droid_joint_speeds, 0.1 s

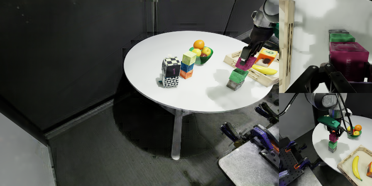R joints -25 10 8 -142 -3 152 -20, 457 -134 164, 0 0 -100, -11 99 0, 48. Camera 156 550 564, 66 -25 -71, -43 -90 -8

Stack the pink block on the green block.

[0.01, 0.11, -0.02, 0.00, -0.04, 0.10, 0.03, 0.90]
